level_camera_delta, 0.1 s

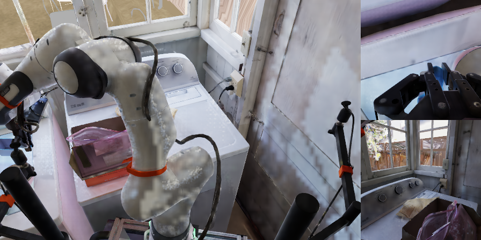R -587 788 688, -1 100 -7, 12 -7 -99, 20. Camera 892, 0 68 73, 100 0 0

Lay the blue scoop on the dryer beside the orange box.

R506491495498501499480
